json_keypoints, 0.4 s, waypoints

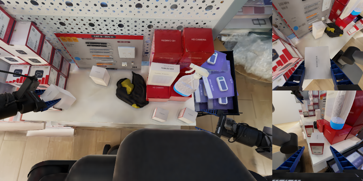R 217 -308 91, 35 86 -37, 93 -38 0, 91. L 289 401 208, 45 -49 -74, -63 -76 12, 58. Camera 145 21 838, 28 1 -96, 4 -100 0
{"right": {"points": [175.5, -411.5, 135.2, 165.9, -287.4, 90.5, 268.9, -329.2, 90.6]}, "left": {"points": [234.5, 459.8, 297.1, 263.9, 370.6, 212.8, 313.4, 430.5, 203.1]}}

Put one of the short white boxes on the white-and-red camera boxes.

{"right": {"points": [175.6, -411.6, 135.0, 165.4, -287.3, 90.5, 269.4, -329.3, 90.6]}, "left": {"points": [220.6, 473.5, 313.1, 264.9, 396.5, 226.9, 297.8, 447.4, 219.9]}}
